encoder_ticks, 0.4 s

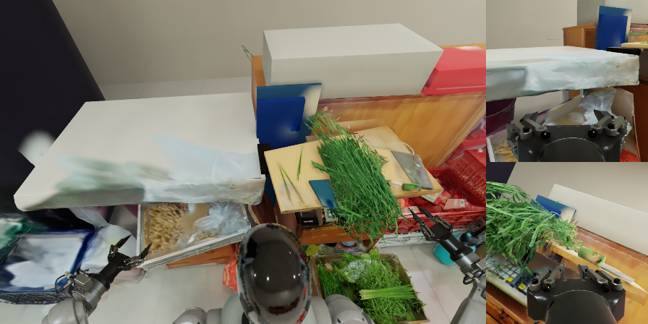R joints -107 44 116 95 54 -2 -67, 320 -587 766, 93 36 8, 29 -85 44, 25. L joints 125 -54 -122 -120 -67 33 56, 307 446 695, 88 -40 -25, -41 -91 1, 97. Camera -117 50 1527, 69 -2 -72, -6 -100 -3
836,2546,3368,3127,2657,2022,1285,25,3466,1436,658,679,1291,2427,2687,97

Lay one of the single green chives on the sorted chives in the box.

925,2347,3327,2996,2616,2253,1278,24,3466,1436,658,679,1291,2427,2687,97
